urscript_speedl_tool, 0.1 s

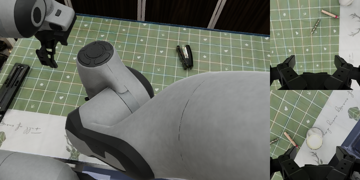R -73 658 251, 1 100 0, 36 0 -93, 85. L -249 585 439, 0 100 0, -21 0 -98, 85. Camera 812, 0 89 46, 100 0 0

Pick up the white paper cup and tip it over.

speedl(in_tool([0.000, 0.000, 0.000, 0.00, 0.00, 0.00]), a=5) # right
rq_move(0) # right
speedl(in_tool([0.007, 0.008, -0.003, 0.00, 0.00, 0.00]), a=5) # left
rq_move(0) # left
